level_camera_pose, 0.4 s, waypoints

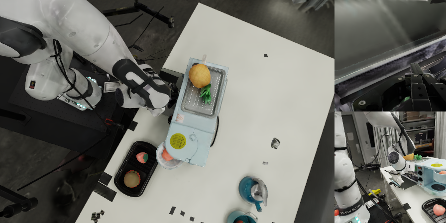R 61 867 290, 69 67 25, 15 -48 86, 0. Camera 947, 0 97 23, 100 0 0
R515717322569567525515452586000

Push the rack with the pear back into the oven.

R517716322571566526514451586000
